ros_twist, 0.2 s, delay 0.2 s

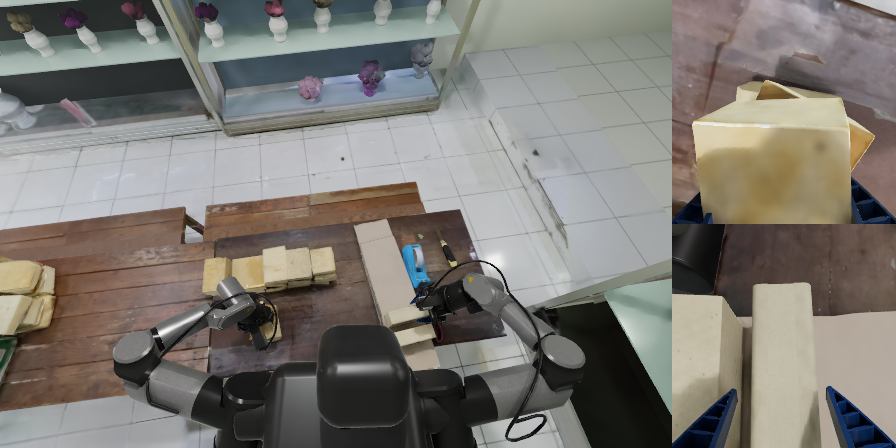R 261 -281 163, -12 55 -82, 98 21 0, 58. L 226 291 131, -17 -8 -98, -42 91 0, 66. Camera 74 8 1259, 45 0 -89, -2 -100 -1

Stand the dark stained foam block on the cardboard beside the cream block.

right_twist: {linear: {x: 0.003, y: 0.001, z: 0.000}, angular: {x: 0.00, y: 0.00, z: 0.00}}
right_gripper: {position: 0.057}
left_twist: {linear: {x: -0.001, y: 0.004, z: 0.021}, angular: {x: 0.00, y: 0.00, z: 0.00}}
left_gripper: {position: 0.025}
